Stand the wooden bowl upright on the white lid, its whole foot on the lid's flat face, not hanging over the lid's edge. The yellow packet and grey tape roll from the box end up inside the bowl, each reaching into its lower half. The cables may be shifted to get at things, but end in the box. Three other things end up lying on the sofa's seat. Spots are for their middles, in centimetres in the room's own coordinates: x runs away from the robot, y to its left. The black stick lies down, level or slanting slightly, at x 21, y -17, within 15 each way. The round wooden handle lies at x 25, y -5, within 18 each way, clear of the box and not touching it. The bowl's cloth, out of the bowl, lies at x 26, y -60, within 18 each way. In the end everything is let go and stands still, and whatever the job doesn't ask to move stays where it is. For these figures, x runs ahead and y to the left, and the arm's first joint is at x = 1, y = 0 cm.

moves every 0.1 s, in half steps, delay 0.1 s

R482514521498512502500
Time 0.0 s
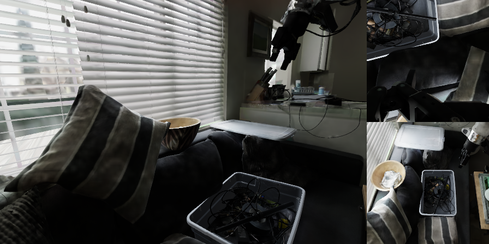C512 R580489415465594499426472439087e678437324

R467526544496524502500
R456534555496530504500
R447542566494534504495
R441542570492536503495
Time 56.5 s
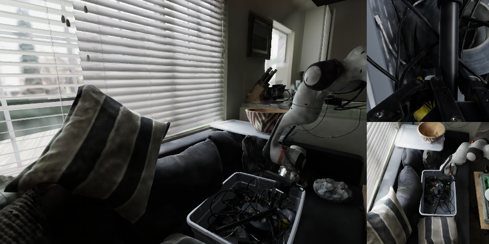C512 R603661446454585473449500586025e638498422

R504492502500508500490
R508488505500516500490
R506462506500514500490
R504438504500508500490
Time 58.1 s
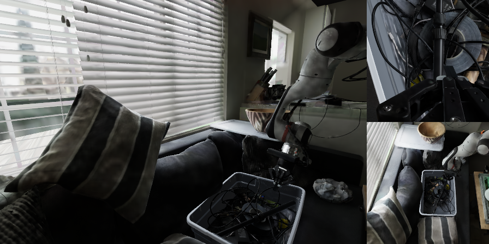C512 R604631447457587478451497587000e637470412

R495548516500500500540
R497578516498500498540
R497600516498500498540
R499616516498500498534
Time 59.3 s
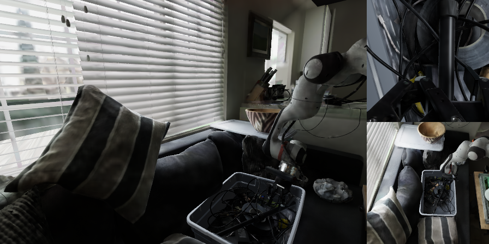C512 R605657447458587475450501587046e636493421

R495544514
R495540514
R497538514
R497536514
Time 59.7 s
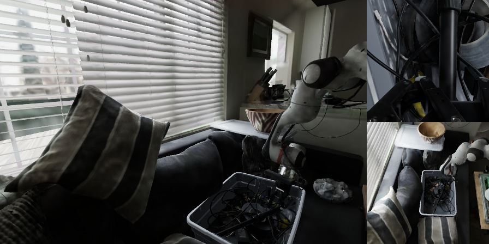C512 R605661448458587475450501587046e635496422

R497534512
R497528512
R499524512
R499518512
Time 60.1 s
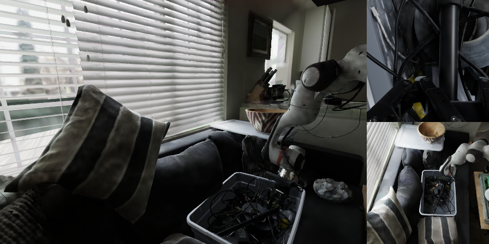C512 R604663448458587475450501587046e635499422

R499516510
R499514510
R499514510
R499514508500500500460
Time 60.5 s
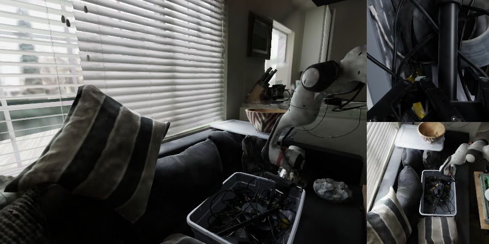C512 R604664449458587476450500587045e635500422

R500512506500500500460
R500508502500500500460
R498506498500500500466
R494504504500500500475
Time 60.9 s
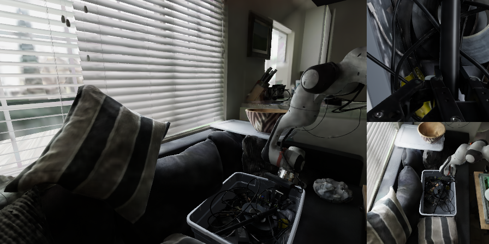C512 R605664449458587476450500587025e635500422

R494504504500500500475
R494504504500500500475
R494504504
R494504504
R494504504
R494502504
R494502504
R494502504
R494502504
R494502504
R494502504
R494504504
R494504504
R494504504
R495496508500506500490
R495488512500512500490
R495458512500512500490
R495430510500510498490
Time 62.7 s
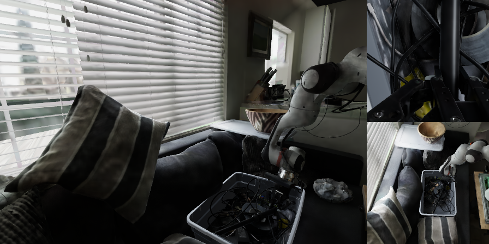C512 R605664449458587477452500588025e635499422

R497384508500506498490
R500342502500502496490
R504354496
R509336487498498496490
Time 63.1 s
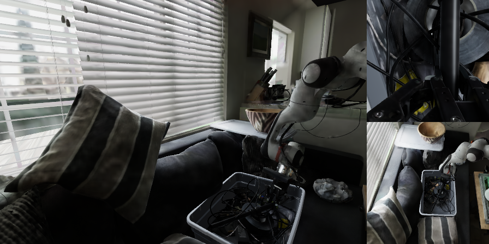C512 R603652454457588480454498589025e635490419

R516328477496496496490
R518362469494496496490
R544362467492492495490
R571362465492488495490
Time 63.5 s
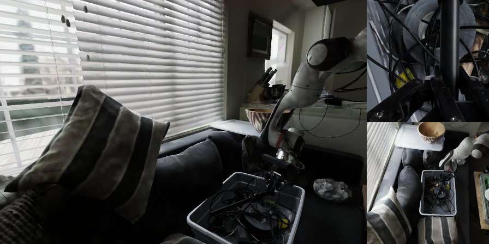C512 R605636455460590481451497587025e635476414

R595390465490486495490
R605414467490488495490
R607440468490488497490
R577456465490490499490
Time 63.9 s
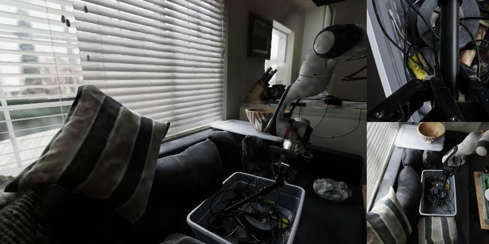C512 R618629455465591479446499584025e637469411

R575466467492488501490
R576470471492486501490
R588472474492484499490
R570472475492488501490
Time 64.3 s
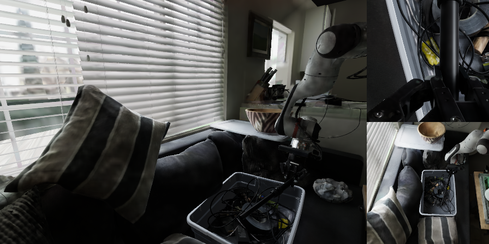C512 R629629455468592476442501581025e640468411

R574474479492488501490
R578478482492486501490
R589480484492484501490
R571482485494488502490
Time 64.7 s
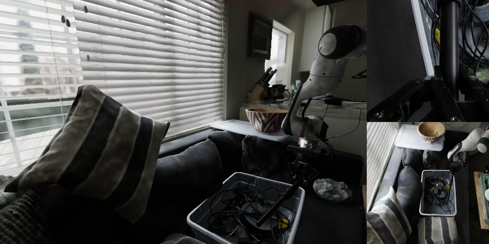C512 R643629454471592474436502577025e643469412

R575486487494488502490
R579490488492486501490
R589492488492484501490
R571490489492488501490
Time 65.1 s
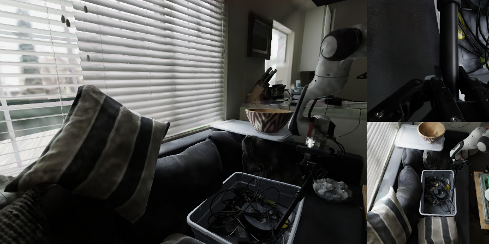C512 R653629455474593473432502574025e646470413

R571500489492488501490
R573512487490486499490
R585522488490484497490
R569518487490488497490
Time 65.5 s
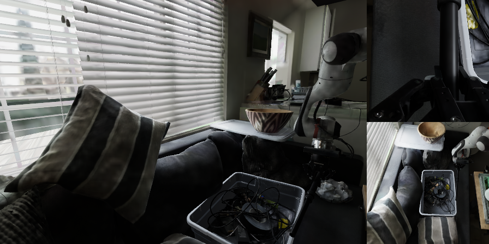C512 R664633455477593471428504570025e650474416

R557536486490490497490
R543550487490492499490
R541564487488492497490
R533550488490494497490
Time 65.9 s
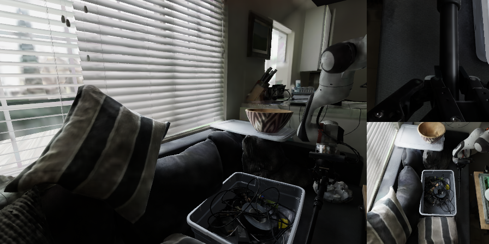C512 R670640454479593468426506567025e651481419

R525558490490494497490
R519564491490496497490
R515574493490498495490
R510556495492498495490
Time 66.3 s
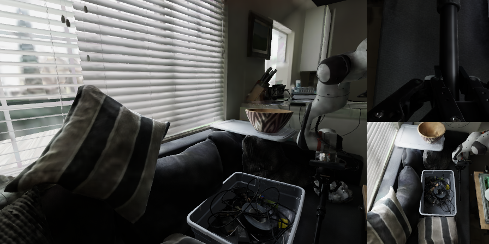C512 R672653453482592465425510565025e651492422

R504564494492500495490
R500568496492502495490
R498572498492502495490
R500558498494502496490
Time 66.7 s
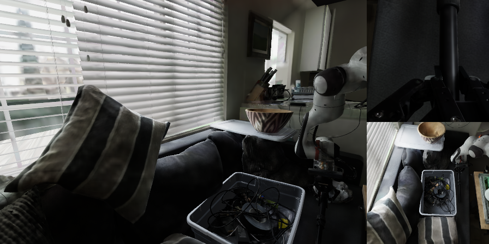C512 R671662453483591463424512564025e651501424

R498554498494504496490
R498546500496504496490
R498538502496504496490
R498532502496504496490
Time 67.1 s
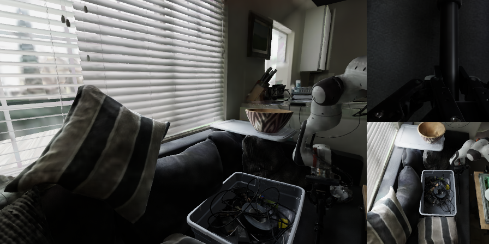C512 R669671452483591462424513564025e651509425

R500524502496504496490
R500518502496504496490
R502514500496504496490
R502510500496504494490
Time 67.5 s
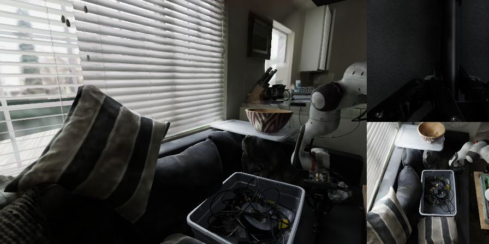C512 R668676452484591462424513564025e651514425

R502510500496504494490
R500512498496504496490
R500512498496502496490
R500512498496502496490
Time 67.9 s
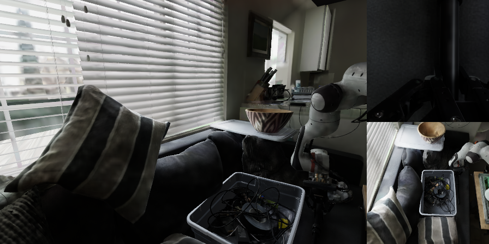C512 R668676452484591462425514564025e651515425

R500512498496502496490
R500512498496502496490
R500512498496502496490
R500512498496502496490
R500512498496502496490
R500512498496502496519
R500512498496502496519
R500512498496502496519
R500500500500500500512
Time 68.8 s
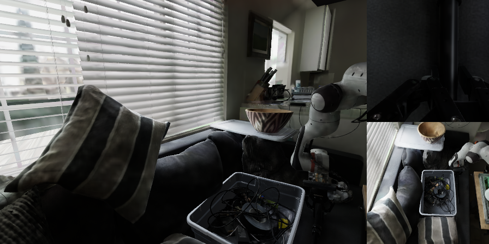C512 R667676453484591462424513564041e651515425

R500500500
hold
hold
R502498496
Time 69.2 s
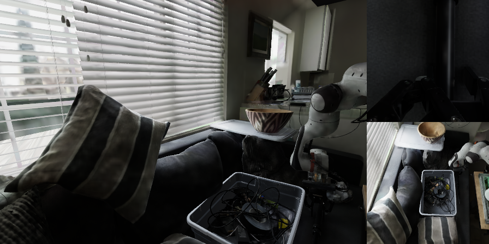C512 R667677453484591462424513564044e651514425

R502498496
R502498496
R519454493
R537412489
R541366489500506498500
R537330487500510498500
R517354483500508500500
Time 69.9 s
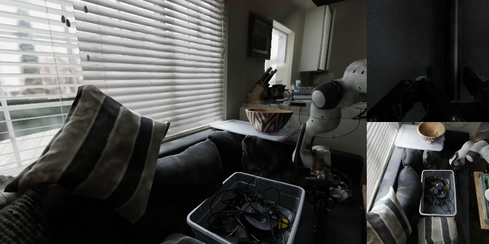C512 R674665455485592464426514566044e651505424

R500344476498512500500
R490340469496516498500
R480328467496526494500
R478362468496522496500
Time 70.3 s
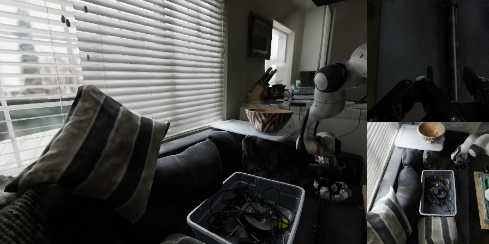C512 R675647457485593467432514571044e649489421

R470356466498528494500
R457374463499536492506
R445382460501546488506
R429400461503550484510
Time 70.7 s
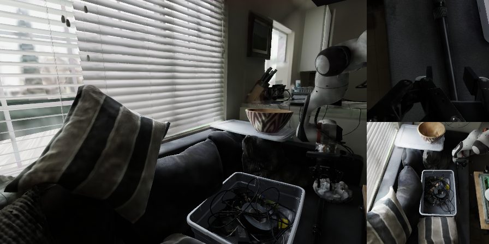C512 R671634456485594470443516580050e644477416

R423418462505552482505
R419440460505552480509
R419454460505552480505
R423466462505552480510
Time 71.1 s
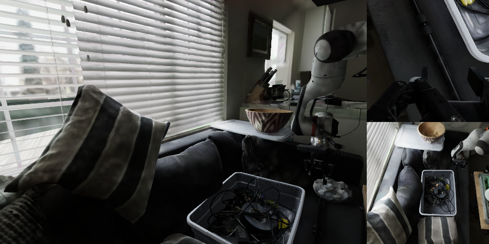C512 R659626454487596477466517593060e636468410

R424472464507554480505
R424476466507554480510
R422476468507554480505
R420478470507552482511
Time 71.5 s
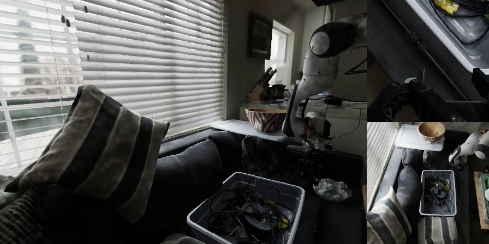C512 R645626451493599485497515599071e626465404

R420478472507552482506
R422484472507552482510
R424490474507552482505
R428508475507552482510
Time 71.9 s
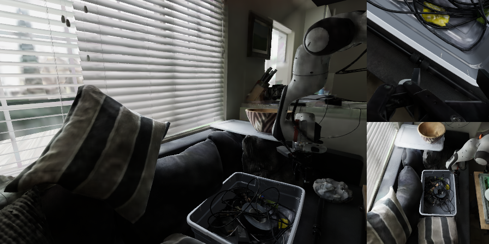C512 R634626449498599489520511597080e617465400

R433528477507550482506
R457530481505538484500
R473552486505528488500
R482572493505524490500
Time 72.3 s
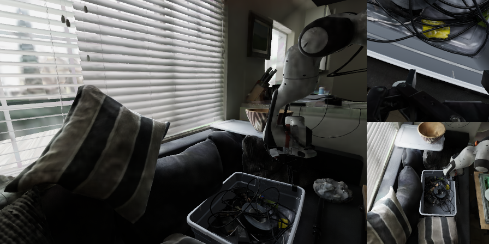C512 R624630446504600492539506592087e608469396

R482588499503522492500
R488572503502518494500
R488578505502514496500
R486584505502512498500
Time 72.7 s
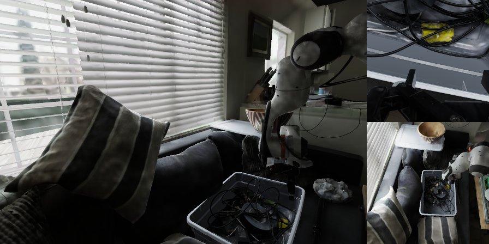C512 R622642444507599493547503588087e603479399

R484588505502512498500
R488574505502512498500
R489568507502510498500
R487560507502510500500
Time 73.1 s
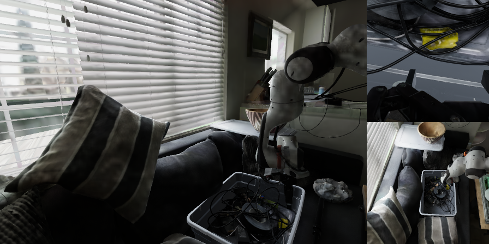C512 R622653443509599493551501586087e600488402

R485552507502508502500
R487544507502508502500
R489536507502508502500
R489530507502508502500
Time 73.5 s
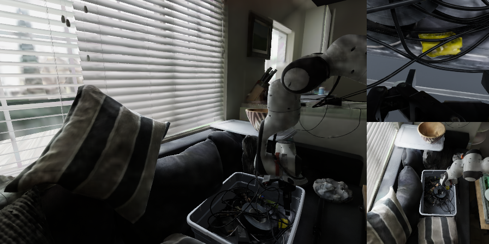C512 R621660443509599493553501585087e599495403

R488524505502506502500
R488522505502506502500
R490522505
R490522503500506502500
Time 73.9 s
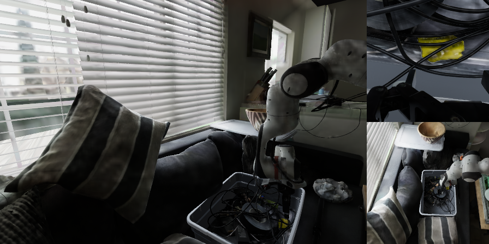C512 R620662444510599494553500585087e599498403

R492516503
R492510503
R492504503
R490500503
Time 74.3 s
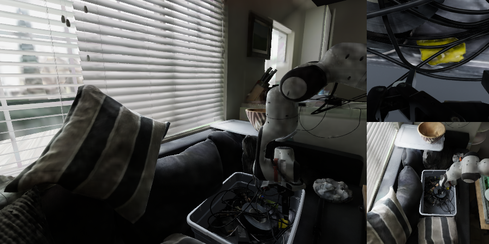C512 R620665444510599494554500584087e599500404

R492500503
R494498502
hold
hold
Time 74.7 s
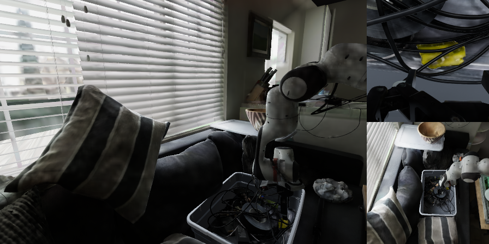C512 R619665444509599494556500583087e600500404

hold
R500498498
R500496498
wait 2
R500496498
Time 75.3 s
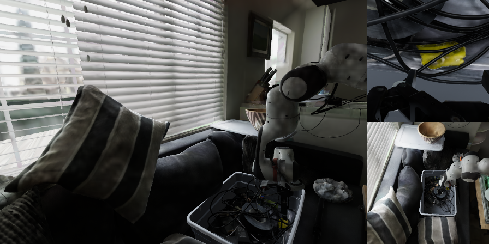C512 R619665444509599494555501583087e600500404

R500496498
R500496498
R500496498
R500496498
R500496498
R500496498
R500498496
R500498496
R500498496
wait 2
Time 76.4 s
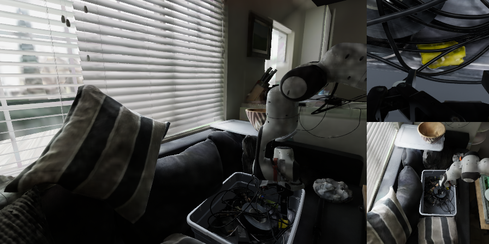C512 R619664444509599494555501583087e600500404

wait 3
R500506500500498500500
R500512500500496500500
R500516500500494500500
R500522500500492500500
R502526502502490500500
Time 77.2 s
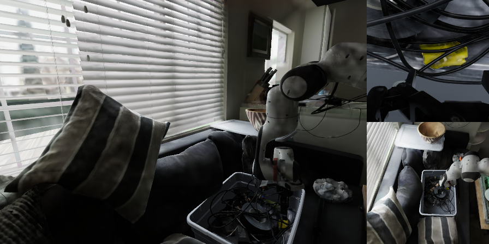C512 R618665443508599493555501584087e600499404

R506528504502490498500
R507532509502490498500
R509536513504488496500
R507538515504490498500
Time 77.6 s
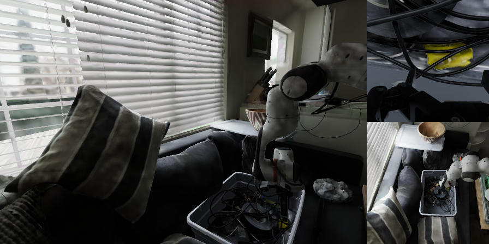C512 R618666442508599492552503585087e600500405

R507542515504490498500
R507544517506490498500
R509542519506490496500
R509542519506492496500
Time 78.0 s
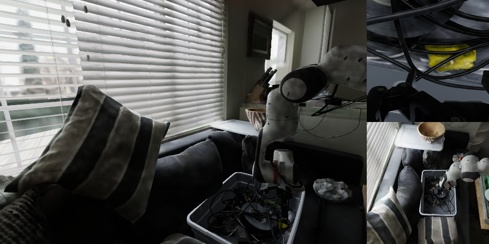C512 R618668442508599492550503586087e600502405

R509544517506492496500
R509542517506494496500
R509544517506494496500
R511544517506494496500
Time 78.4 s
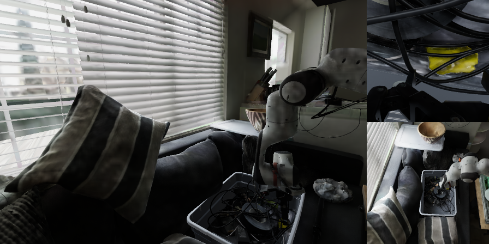C512 R618670442508599492549503587087e601504406

R511542517506494498500
R511542517506494498500
R511544517506496498500
R511540517506496496500
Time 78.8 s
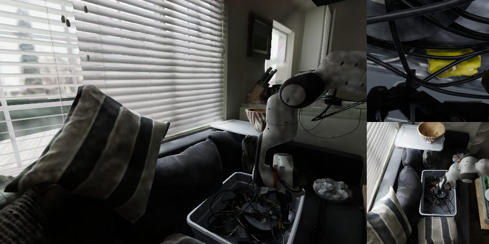C512 R618673442508599492549504587087e601507406

R509540517506496496500
R509538515506494496500
R509538515506496496500
R509538515506496496500
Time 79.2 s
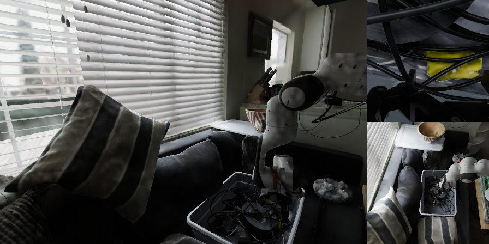C512 R618675442508599491549504587087e601509407

R509538515506496496500
R511538515506496496500
R511540513506496496500
R511540513506496496500
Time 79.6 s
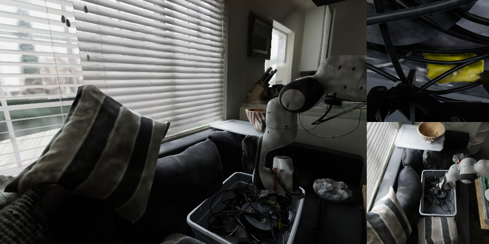C512 R618677442508599491549504587087e601510407

R511540513506496496500
R511538515506496498500
R509538515506496498500
R509540513506496498500
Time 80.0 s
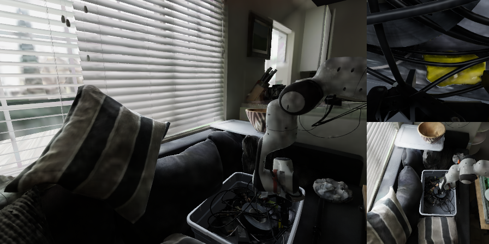C512 R619678442508599492549503587087e601512407

R511544511506496498500
R511546511506496496500
R511548509504496496500
R500500500500500500500
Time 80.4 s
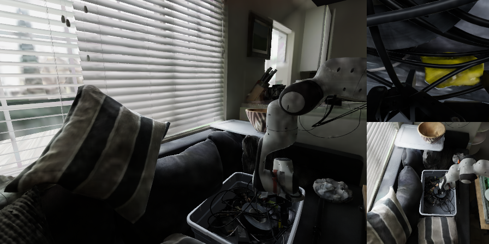C512 R619679442508599492549503587087e602512407

hold
hold
hold
R502504496
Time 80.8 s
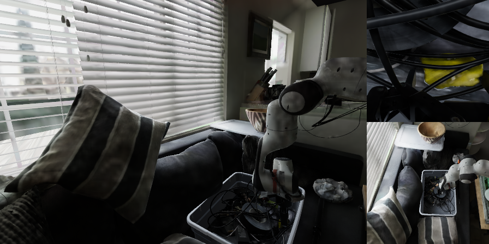C512 R618678443508599493549503587087e602512407

R504506496
R504506498500500500460
R504506498500500500460
R504506498500500500460
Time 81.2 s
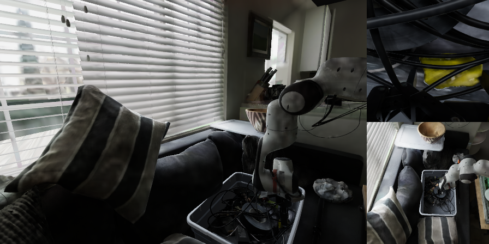C512 R619678444508599493549502587076e602511407

R501512490498500500460
R507518492500500498460
R507526492498500498460
R506530494500500498460
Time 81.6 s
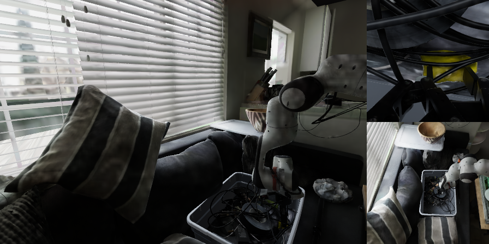C512 R618675443507599493549503587035e602509407

R506532494500500498466e502530502
R504534494500498498475
R502534496500498500485
R498534498500498500495
